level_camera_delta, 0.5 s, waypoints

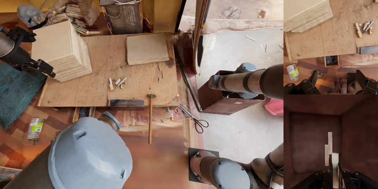R 528 874 301, -2 97 -22, -11 -22 -97, 14. L -473 436 282, 0 100 -1, 99 0 -12, 88. Camera 767, -6 93 37, 100 7 0

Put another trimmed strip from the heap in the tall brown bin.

R501538497500500501513 L500500500500500500500
